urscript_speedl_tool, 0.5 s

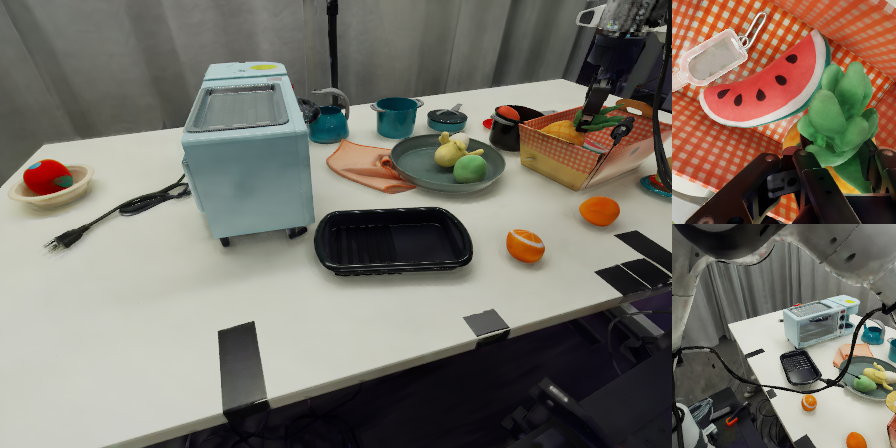R 510 278 672, -1 100 -2, -56 -2 -83, 34. Camera 388, -2 62 79, 100 3 0

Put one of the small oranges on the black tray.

speedl(in_tool([0.000, 0.000, 0.001, -0.01, 0.00, 0.00]), a=5)
rq_move(72)
